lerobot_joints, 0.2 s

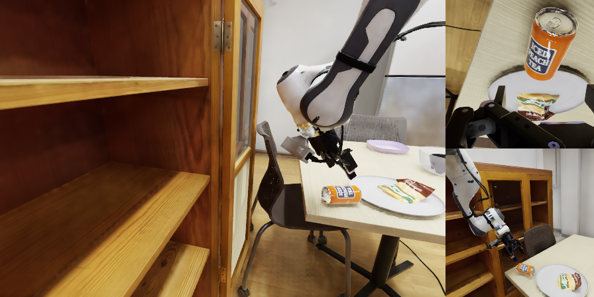R joints 5 28 -7 -118 -43 129 129, 543 -131 115, -13 -57 -81, 98 -17 -4, 87. Camera 94 407 385, 90 -31 -31, -32 -95 0
{"j1.pos": 5.4, "j2.pos": 28.4, "j3.pos": -7.4, "j4.pos": -117.8, "j5.pos": -42.9, "j6.pos": 128.5, "j7.pos": 128.8, "grip.pos": 100}

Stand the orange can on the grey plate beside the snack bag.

{"j1.pos": 7.4, "j2.pos": 33.6, "j3.pos": -8.3, "j4.pos": -111.6, "j5.pos": -42.3, "j6.pos": 123.6, "j7.pos": 135.2, "grip.pos": 100}
